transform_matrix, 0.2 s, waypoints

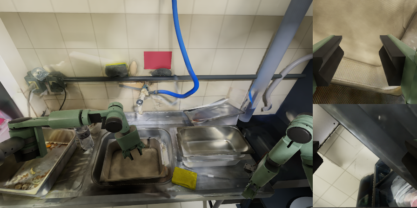R 386 -390 199, 1 4 -100, 71 -70 -2, 75. L 564 94 160, 8 -16 -98, 47 -86 18, 39. Base. Camera 99 0 836, 80 -1 -60, 0 -100 2
right matrix: 0.705 0.709 0.010 0.386 0.708 -0.705 0.043 -0.390 0.037 -0.023 -0.999 0.199; gripper: 0.075
left matrix: 0.879 0.471 0.077 0.564 0.478 -0.864 -0.157 0.094 -0.008 0.175 -0.985 0.160; gripper: 0.039
base: 0.000 0.000 0.000

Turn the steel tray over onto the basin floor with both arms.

right matrix: 0.709 0.705 0.011 0.386 0.704 -0.708 0.048 -0.391 0.041 -0.026 -0.999 0.200
left matrix: 0.916 0.387 0.106 0.582 0.398 -0.909 -0.122 0.125 0.049 0.154 -0.987 0.151; gripper: 0.038
base: 0.000 0.000 -0.001
